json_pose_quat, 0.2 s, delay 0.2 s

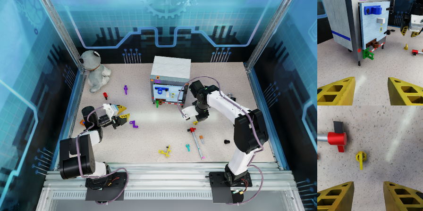R 319 -169 84, 9 0 -100, 94 33 8, 32. L 308 212 149, 51 -85 -14, -85 -52 1, 38. Camera -151 34 984, 51 1 -86, 0 -100 -1
{"right": {"position": [0.319, -0.169, 0.084], "rotation": [0.037, 0.579, 0.814, 0.025], "gripper": 0.032}, "left": {"position": [0.308, 0.212, 0.149], "rotation": [0.322, 0.661, -0.369, 0.569], "gripper": 0.038}}

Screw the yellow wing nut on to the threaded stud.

{"right": {"position": [0.309, -0.168, 0.067], "rotation": [0.002, 0.572, 0.820, -0.002]}, "left": {"position": [0.307, 0.212, 0.149], "rotation": [0.322, 0.660, -0.369, 0.569]}}
